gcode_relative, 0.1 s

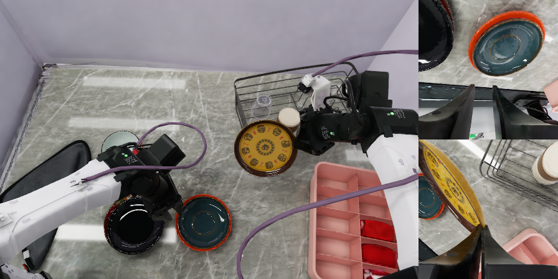R 349 -240 227, 43 53 -73, 62 -77 -19, 4. L 207 44 114, 10 -20 -98, 45 -87 22, 26. Camera 4 -38 827, 49 0 -87, 3 -100 2

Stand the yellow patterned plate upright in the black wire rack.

T1 G91 G1 X20.0 Y-14.2 Z8.1 A-4.2 B-3.9 C3.8 S0.0
T2 G91 G1 X0.4 Y0.0 Z0.0 A-0.1 B-0.1 C0.0 S25.7
